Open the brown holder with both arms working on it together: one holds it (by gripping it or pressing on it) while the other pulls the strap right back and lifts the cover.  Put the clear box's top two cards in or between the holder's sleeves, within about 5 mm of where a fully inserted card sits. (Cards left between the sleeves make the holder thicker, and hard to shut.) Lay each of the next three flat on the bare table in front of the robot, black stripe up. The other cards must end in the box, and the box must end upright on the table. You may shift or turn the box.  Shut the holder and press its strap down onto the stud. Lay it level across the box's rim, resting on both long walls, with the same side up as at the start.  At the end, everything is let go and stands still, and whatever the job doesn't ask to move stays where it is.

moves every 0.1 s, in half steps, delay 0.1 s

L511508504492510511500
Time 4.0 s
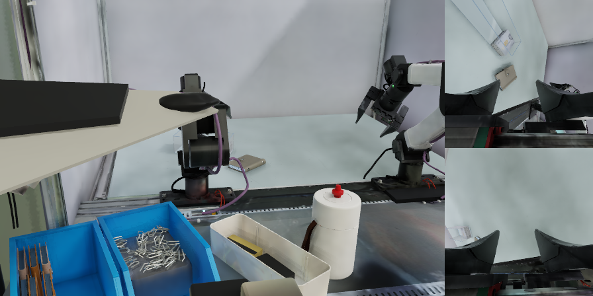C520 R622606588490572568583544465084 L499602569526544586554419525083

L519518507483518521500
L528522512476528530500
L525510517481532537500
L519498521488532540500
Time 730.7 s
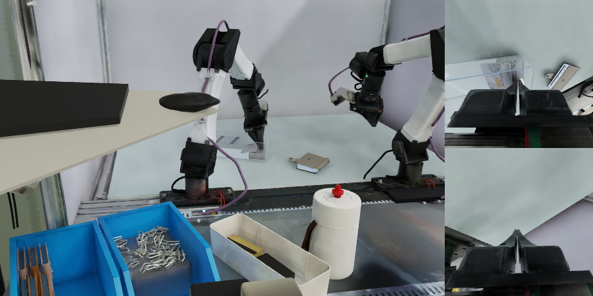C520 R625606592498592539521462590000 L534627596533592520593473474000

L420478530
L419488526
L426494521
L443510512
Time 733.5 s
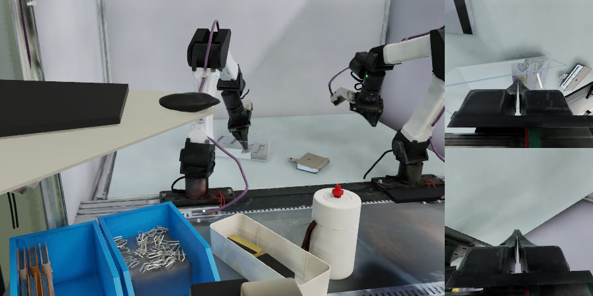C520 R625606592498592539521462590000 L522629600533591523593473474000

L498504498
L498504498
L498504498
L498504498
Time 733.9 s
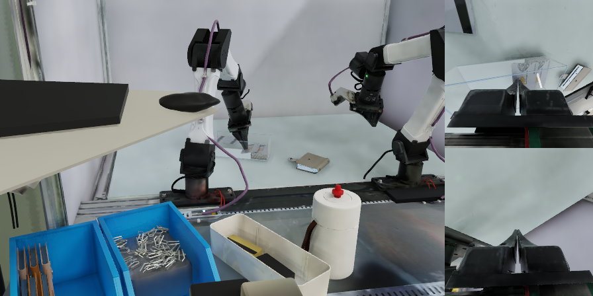C520 R625606592498592539521462590000 L522629600533592523593473475000

L498504498
L498494498
L498484500
L500472500
L501462504
L503462510
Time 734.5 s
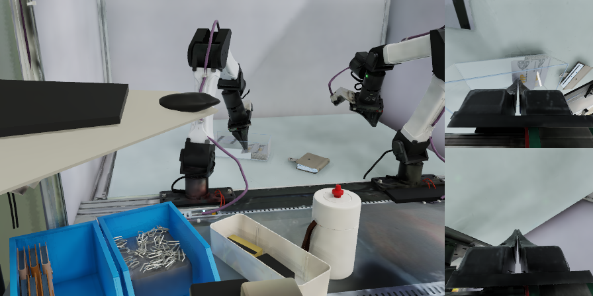C520 R625606592498592539521462590000 L522628599532593520593473476000

L505466509
L511474506506500497500
L519476505508500497500
L531476506508500497500
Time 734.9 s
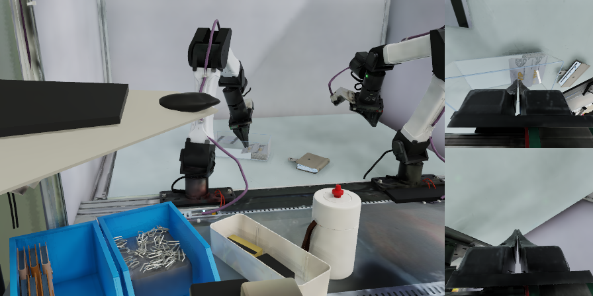C520 R625606592498592539521462590000 L523627598532593518593473476000

L537478507510498497500
L538480509510498497500
L532480511510496497500
L519480517512496496500
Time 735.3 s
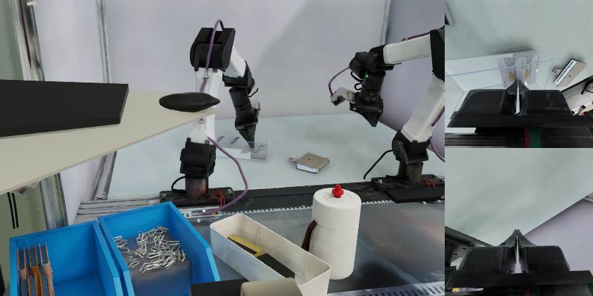C520 R625606592498592539521462590000 L528626596532593516593473475000

L515482522512496496500
L515484522512496496500
L521486521514498496500
L523488521514498496500
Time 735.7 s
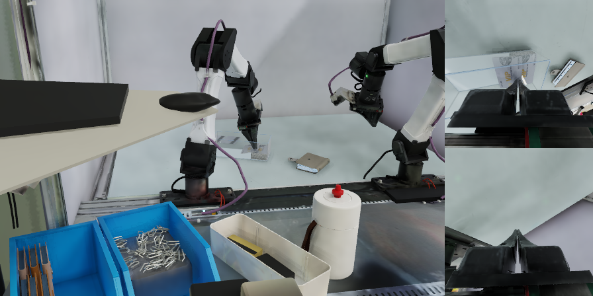C520 R625606592498592539521462590000 L530626595531594516593473476000

L522490523514498496500
L516492524512496496500
L510492525512496496500
L508492525511498494500
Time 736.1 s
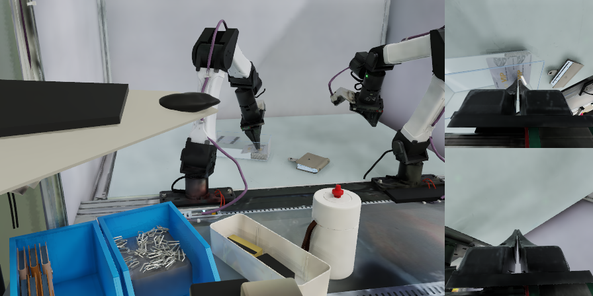C520 R625606592498592539521462590000 L532627594531594517593474475000

L508490525511498494500
L508490525511498494500
L508490525511498494500
L507492523512500496500
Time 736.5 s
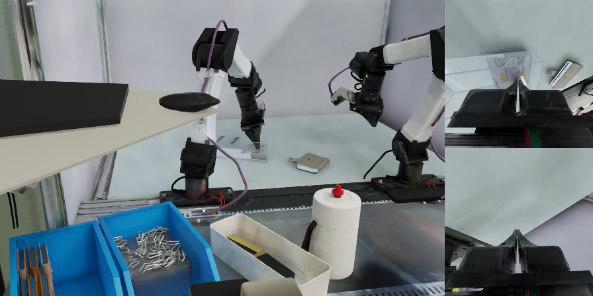C520 R625606592498592539521462590000 L532627595531594517593474476000

L505492519510500497500
L501494510
L499496504
L496496499
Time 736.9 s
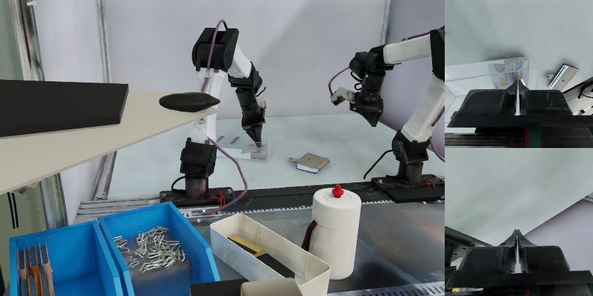C520 R625606592498592539521462590000 L534626598533592522593473475000

L495498497
L497498496
L497498496
L497498496
L497498496
L497498496
L497498496
L497498496
L493498497498498500500
L490498497
L490498497
L492498497
L492498497
L493498497
L493498497
L493498497
L493498497
L497498496
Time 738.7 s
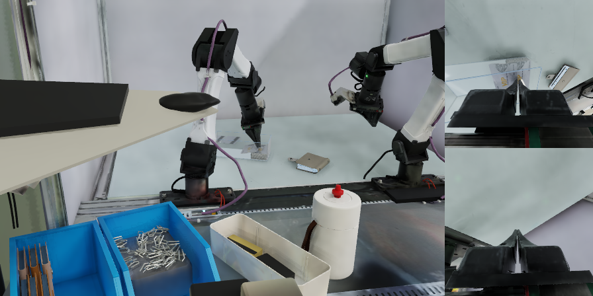C520 R625606592498592539521462590000 L533626598532592522593473476000

hold
hold
hold
hold
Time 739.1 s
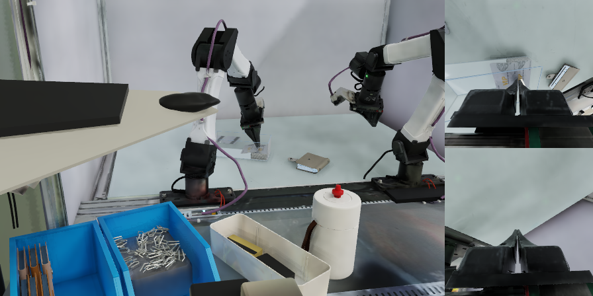C520 R625606592498592539521462590000 L533626598532592522593473476000

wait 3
L504502497
L508502497
L508506497
L504510499
L504512499
L504514501
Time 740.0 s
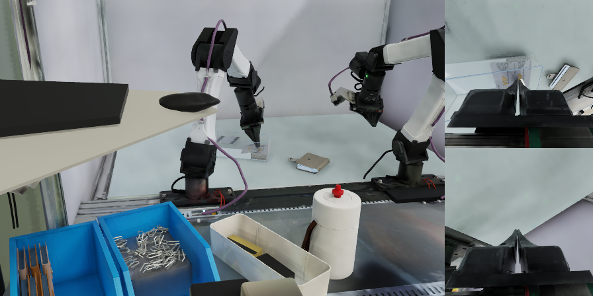C520 R625606592498592539521462590000 L532626597532592521593473476000

L507516503
L507518505
L507516505
L507516505
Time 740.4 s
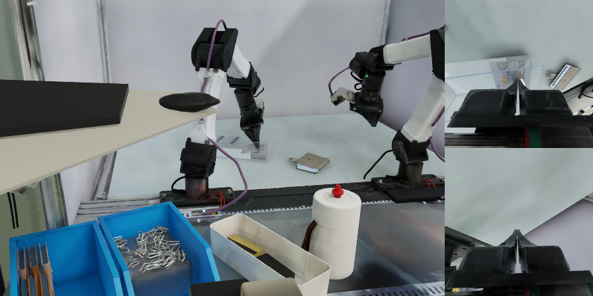C520 R625606592498592539521462590000 L532626597532592521593473476000

L507516505
L507516505
L507516505
L507516505
L507516505
L507516505
L507516505
L505514505
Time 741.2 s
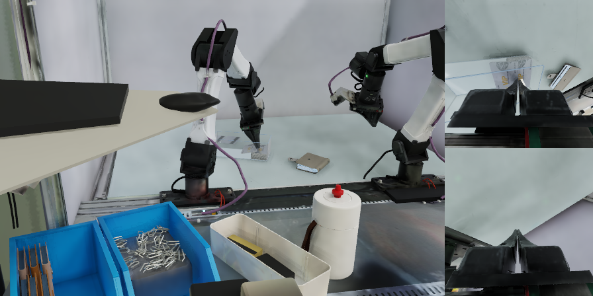C520 R625606592498592539521462590000 L532627597533592521593473476000

L503514504
L503514504
L503514504
L503514504
L500512502
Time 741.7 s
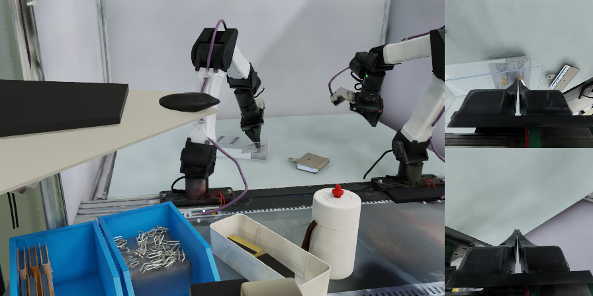C520 R625606592498592539521462590000 L533627597533592522593472475000

L500512502
L500512502
L500512502
L500512502
L500512502
L500512502
L500512502
L500512502
L500508500
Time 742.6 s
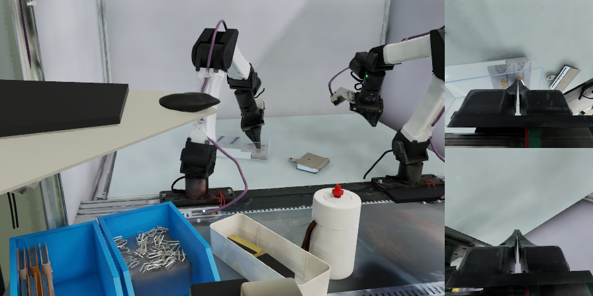C520 R625606592498592539521462590000 L533627598533592522593472476000

L498506498
L498506498
L498506498
L498506498
L498506498
L498506498
L498506498
L498506498
L498506498
L498506498
L496504499498500500500
L494504499495500497500
L490504499
L488504500495498497500
L488504500495498497500
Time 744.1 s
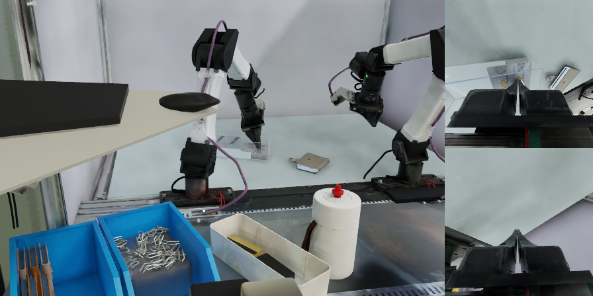C520 R625606592498592539521462590000 L533627598534592522593472476000

L484504500493496497500
L484504500496496499500
L486504500
L486504498
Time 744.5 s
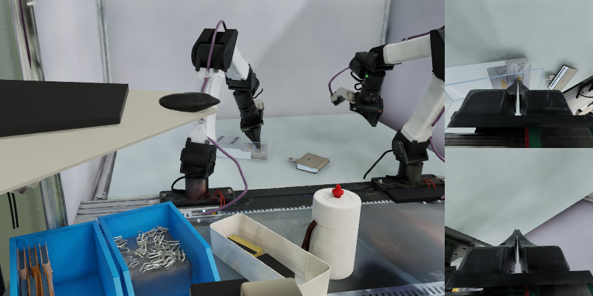C520 R625606592498592539521462590000 L533627598536591521592469476000

L486504498
L486504498
L486504498
L486504498
L488504498
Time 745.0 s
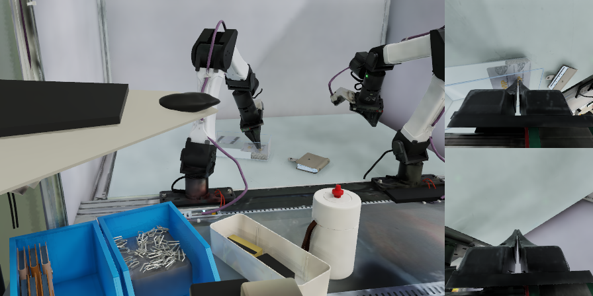C520 R625606592498592539521462590000 L533627598536591521592469477000

L488504498
L488504498
L488504498
L488504498
L488504498
L488504498
L488504498
L488504498
L488502498
L488500498
L490500497
L490500497
L490500497
L490500497
L490500497
L490500497
L490500497
L490500497
L490500497
L490500497
L490500497
L490500497
L490500497
L490498497
L490498497
L490498497
L488498498
L486498498497498505500
L484498498497498505500
L484498498
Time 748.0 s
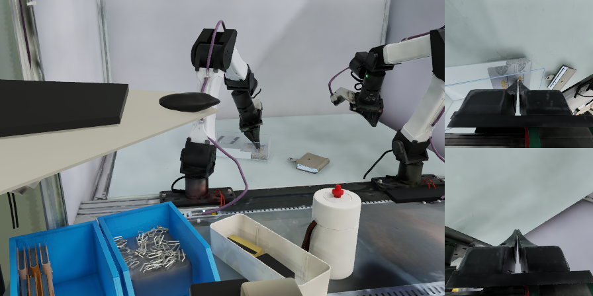C520 R625606592498592539521462590000 L533627598537590521592468478000

L487498496
L489498496
L491498495
L491498495
L491498495
L491498495
L493496495
L493498495
L493498495
L493498495
L493498495
L493498495
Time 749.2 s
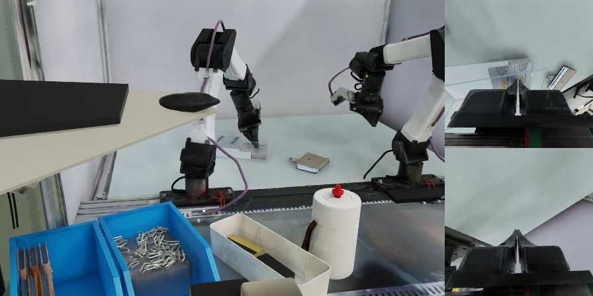C520 R625606592498592539521462590000 L532627599537591521592468479000

L495498495
L497498496
L501498496
L504496497
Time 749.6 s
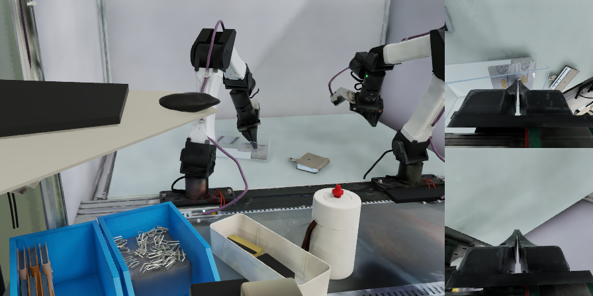C520 R625606592498592539521462590000 L530628599534592521593470479000

L506496499
L506496499
L506496499
L506496501
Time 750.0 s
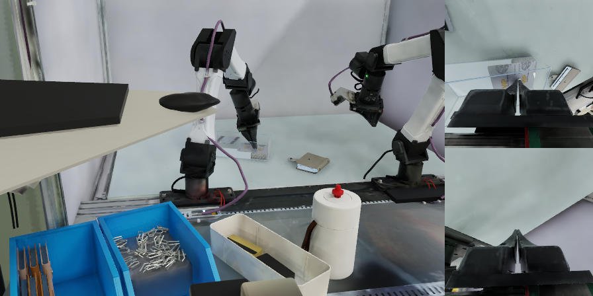C520 R625606592498592539521462590000 L530628598534592521593470479000

L506496501
L506496501
L506498499
L506498501
L506498499506504511500
L506500499512510527500
L502502502516508538500
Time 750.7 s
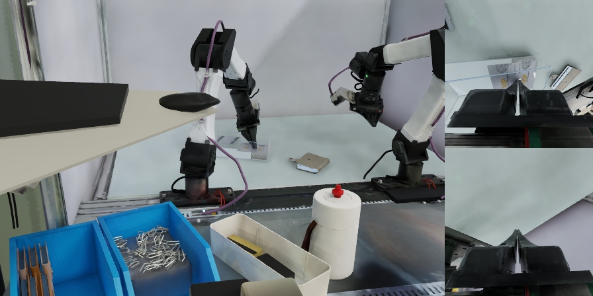C520 R625606592498592539521462590000 L530628598532592520594472479000

L501504504516508542500
L499504504514502540500
L497506505512500539500
L497504505510498527500
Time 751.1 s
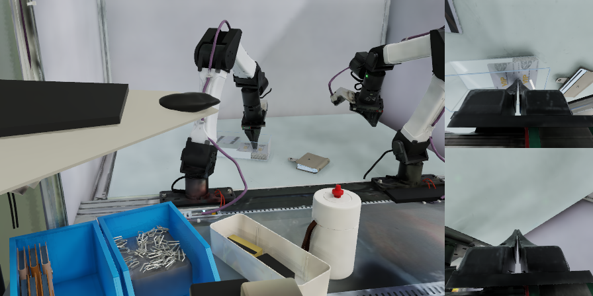C520 R625606592498592539521462590000 L530627598515596526596493473000

L497504505507496517500
L497504505503496508500
L499504504503496504500
L499504504503496504500
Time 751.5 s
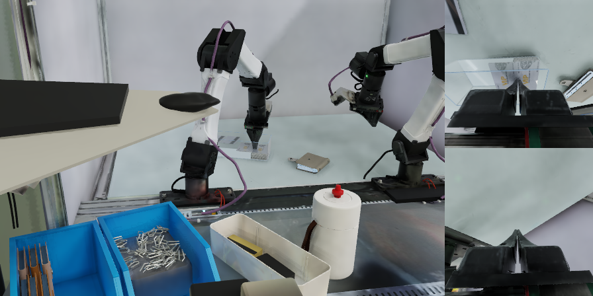C520 R625606592498592539521462590000 L530627598507596528596501471000

L499504504502496502500
L499504504
L501504504
L501504504
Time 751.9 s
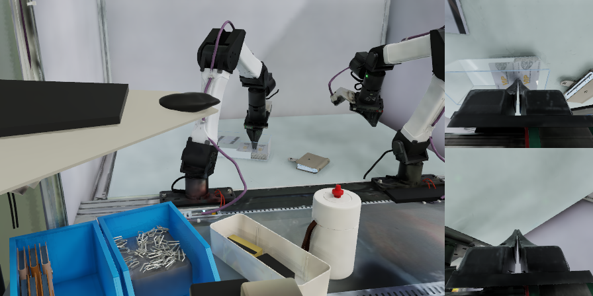C520 R625606592498592539521462590000 L529627598506596528596502472000

L501504504
L501504504
L503504504
L503504504
L501504504500500500506
L499504504500500498506
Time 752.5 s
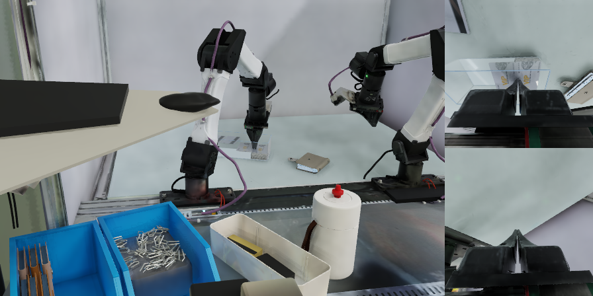C520 R625606592498592539521462590000 L529627598505596529596503473000

L497504505499500496507
L499504504499500496506
L498504502499500494507
L500504502499500492506
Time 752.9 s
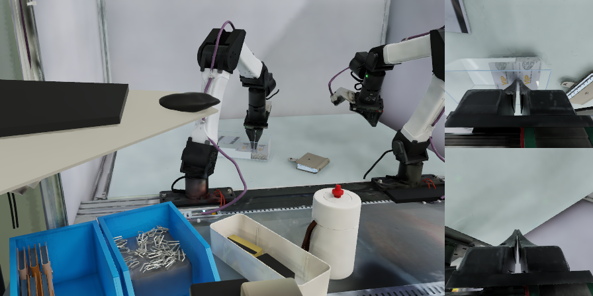C520 R625606592498592539521462590000 L529627598504596529596504473004

L500504502499502492506
L502504502499502492500
L502504502499502492500
L504504501499502492500
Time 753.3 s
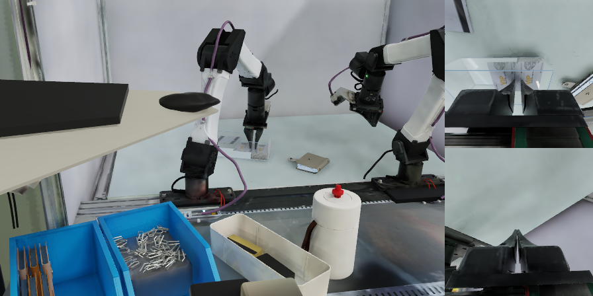C520 R625606592498592539521462590000 L528627598504596529596504474010

L504504501499502492500
L504504501499502492500
L504504501499502492500
L504504501499502492500
L504504501499502492500
L504504501499502492500
L504504501499502492500
L504504501499502492500
L504504501499502492500
L504504501499502492500
L504504501499502492500
L504494501499502492500
L504486501499502492500
L504476501499502492500
L504466501499502492500
L502460502498502484500
L505454503497504476500
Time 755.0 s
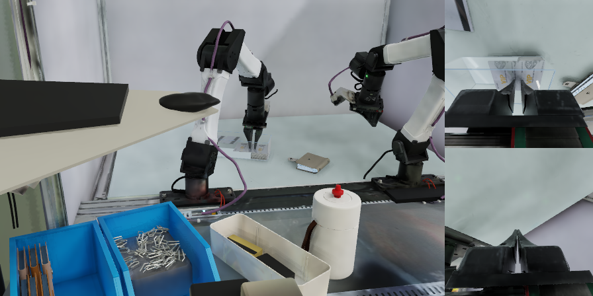C520 R625606592498592539521462590000 L527627598503596527597504474010

L501454510496504460500
L500450512497506450500
L492452515497508440505
L486452514499510436505
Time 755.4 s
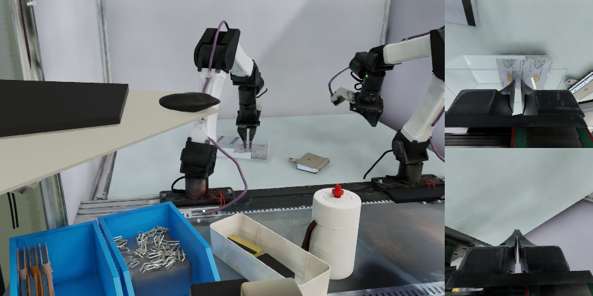C520 R625606592498592539521462590000 L523627599511597521598494479011

L488456514501512437510
L496456515505514441507
L508456515508516446505
L520460511510516456500
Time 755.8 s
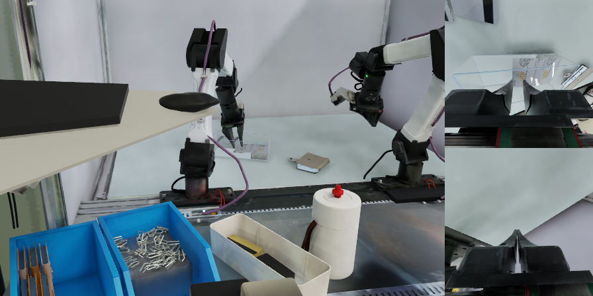C520 R625606592498592539521462590000 L515627600529594516595473484021

L522464509511516462506
L520470509509514466506
L514476510509512468505
L510480511508510469500
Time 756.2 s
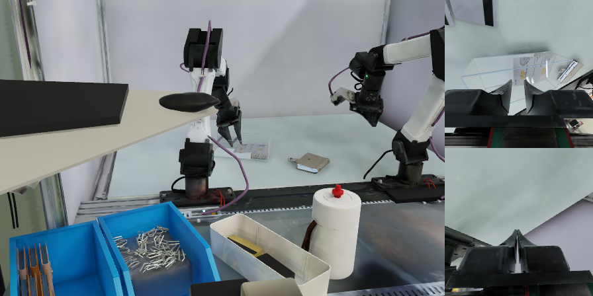C520 R625606592498592539521462590000 L514626601539591515591463482026

L508482511508510469500
L510480511510510470500
L516476510510510474500
L522472509513510476500
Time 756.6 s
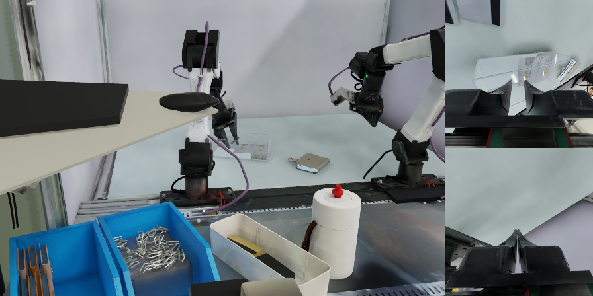C520 R625606592498592539521462590000 L511627601544589514589458484027

L525472508511510478500
L524472509511510480500
L521474507511510480500
L522472509512510482500
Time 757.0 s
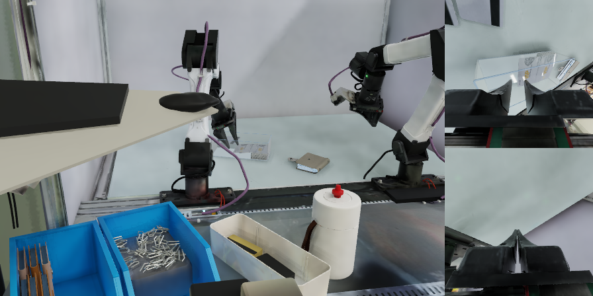C520 R625606592498592539521462590000 L512627601546588514588456483027

L519474507512508482500
L517476506508506487500
L513478504506504489500
L508482501505502493500
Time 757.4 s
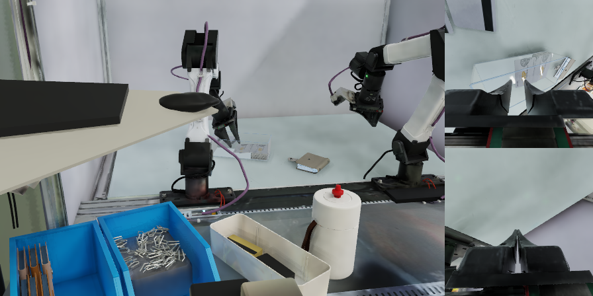C520 R625606592498592539521462590000 L513626602552584514585452479027

L504484501
L502488502
L500492500
hold
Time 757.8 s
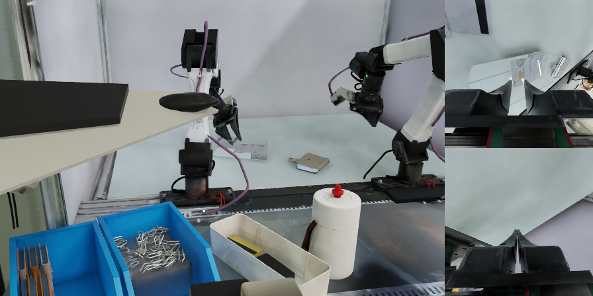C520 R625606592498592539521462590000 L515624603554583516583450477027

L498504498
L498504498
L498504498
L498504498
L498504498
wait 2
L498516500498498498500
L498528500498498498505
L498526500
L502530502
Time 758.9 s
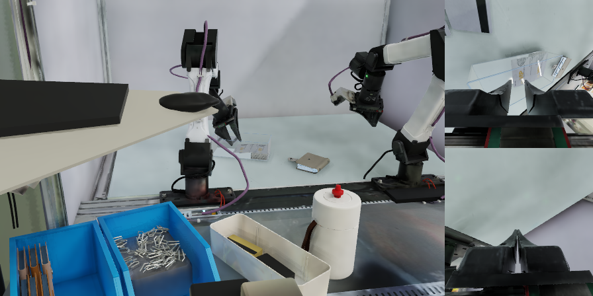C520 R625606592498592539521462590000 L514625602554583516583450477029

L505532503
L506536501
L510534499
L516532498
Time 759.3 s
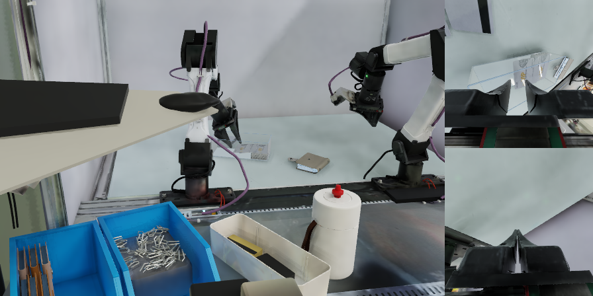C520 R625606592498592539521462590000 L514627602554582518583450476031

L520528497493500497500
L522524497494500499500
L521524495494500499500
L519522493494500499500
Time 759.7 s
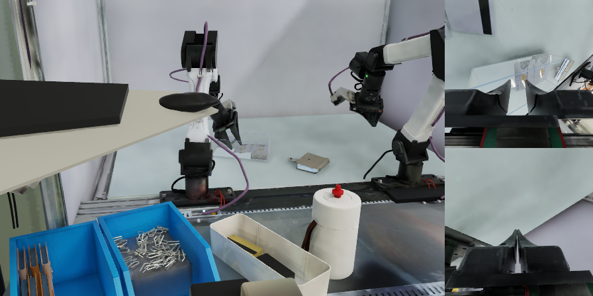C520 R625606592498592539521462590000 L515628603554582518583450477031

L513520494494500499500
L510518497494500499500
L508518497
L510518497
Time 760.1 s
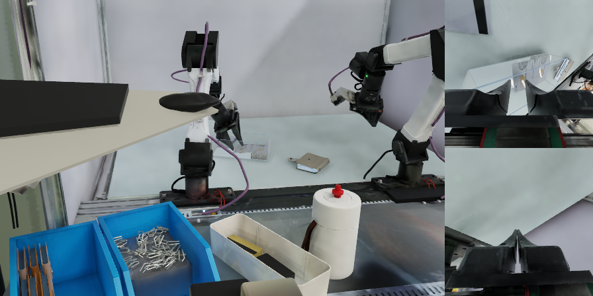C520 R625606592498592539521462590000 L516628602555582518583450477031

L508516497
L508510497
L504502499
hold
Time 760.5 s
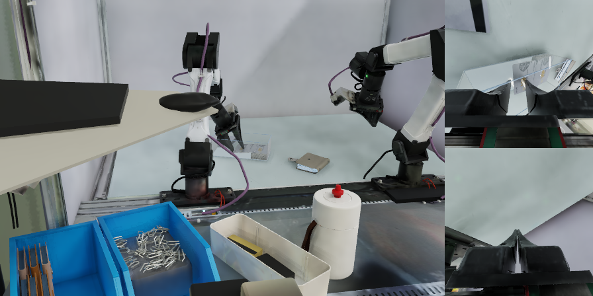C520 R625606592498592539521462590000 L516631602555582516583449478031

hold
L506500499
L510500499
L512500498500500500494
L510500499500500500494
L506498497500500500491
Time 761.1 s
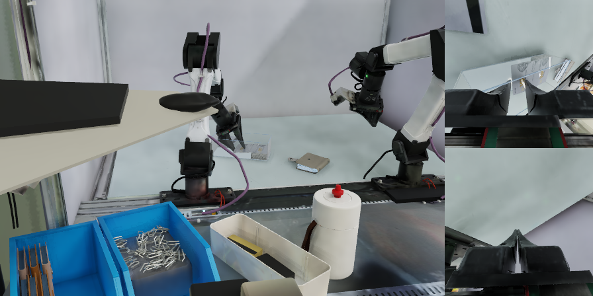C520 R625606592498592539521462590000 L518631602555582516583449478029

L500496498500500500493
L496492499500500500489
L494490499500500502491
L492484499501500504488
